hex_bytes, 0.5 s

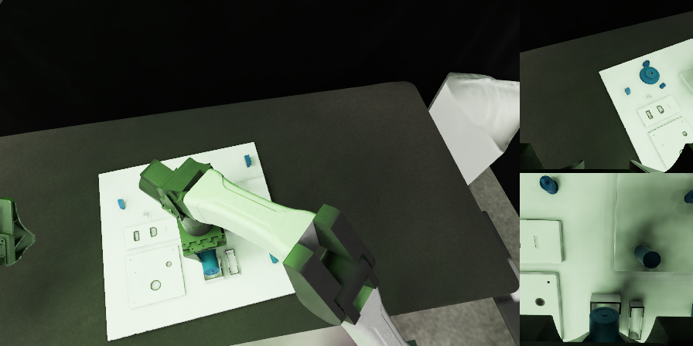R -105 767 260, -2 100 9, 97 0 25, 29. L -407 619 240, 13 72 68, 99 -2 -16, 51. Camera 827, 0 86 51, 100 0 0

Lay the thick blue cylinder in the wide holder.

7ED7F18108027E77F1FFF800800800800800800511
